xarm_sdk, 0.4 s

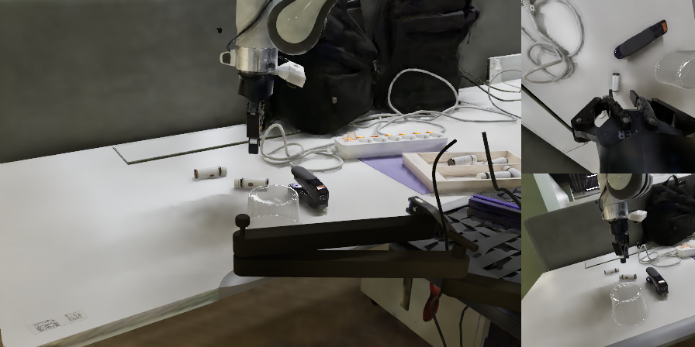R 532 351 105, 1 3 -100, -83 56 1, 45. Camera -370 870 471, 79 -47 -38, -51 -86 0
arm.set_servo_cartesian([532.1, 350.5, 105.0, 179.5, 1.4, -124.3])
arm.set_gripper_position(435)

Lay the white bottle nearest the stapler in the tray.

arm.set_servo_cartesian([534.9, 351.6, 94.9, 179.7, 0.0, -124.8])
arm.set_gripper_position(430)
